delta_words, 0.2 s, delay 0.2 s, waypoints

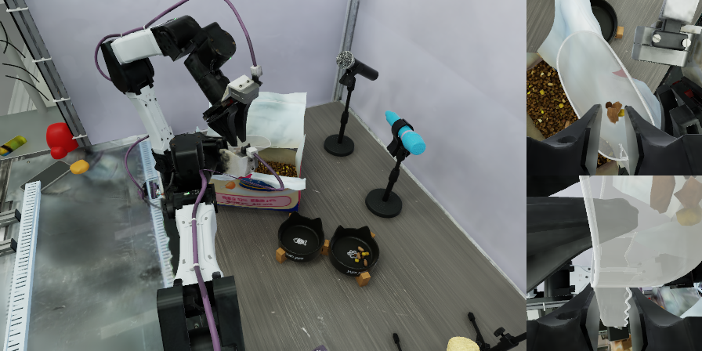R -148 531 629, 15 19 97, 12 97 -20, 26. L -55 504 604, 55 70 -46, -63 -2 -77, 20. Camera 843, 0 72 70, 100 0 0

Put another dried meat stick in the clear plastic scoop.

R right 0 tipaway 0 close 26 L right 8 up 20 near 4 ccw 1 tipright 1 open 2
